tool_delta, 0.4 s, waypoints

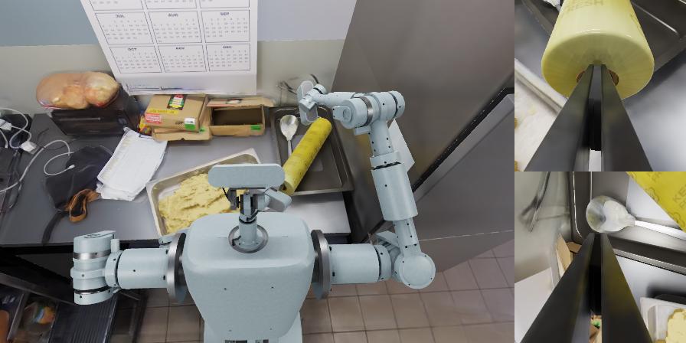R 190 1002 931, -10 86 50, 15 51 -85, 0. L 109 1134 619, 40 65 65, 85 -1 -52, 0. Camera 1271, 1 85 53, 100 -1 0

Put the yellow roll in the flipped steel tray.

R504504503500500500500 L513505517501501500500
